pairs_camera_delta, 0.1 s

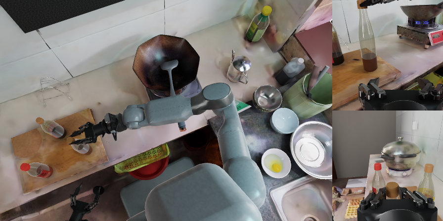R -414 130 1063, -92 35 17, -29 -90 32, 29. L -353 355 1145, 22 -73 65, 97 22 -8, 87. Camera 1312, 0 -33 -94

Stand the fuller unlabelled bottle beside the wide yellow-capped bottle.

R: position x=+0 y=-2 z=-6 rotation rx=+0.0 ry=-0.1 rz=+0.1 grip=-29 | L: position x=+0 y=+0 z=+0 grip=+2
